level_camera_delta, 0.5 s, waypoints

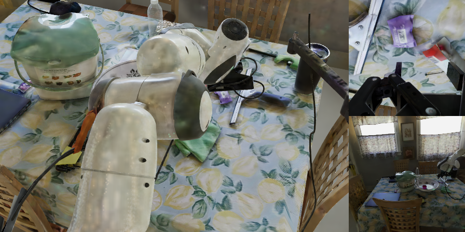R 135 873 994, -4 89 46, -99 1 -10, 66. Camera 966, 0 73 69, 100 1 0

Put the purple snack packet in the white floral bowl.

R530540516504496501501
